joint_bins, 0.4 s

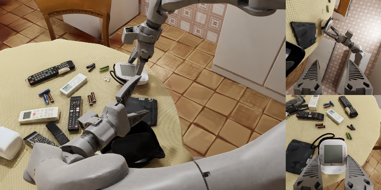R joints 8 -20 -90 -46 46 -51 40, 685 -106 57, 22 26 -94, 78 -62 1, 109. L joints -13 55 126 -67 -148 63 -47, 480 67 203, 12 -98 -16, 35 -11 93, 119. Camera 90 507 865, 44 -50 -75, -75 -66 0

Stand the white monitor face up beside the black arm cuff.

126 130 128 132 127 131 128 147 128 128 128 128 128 128 128 255
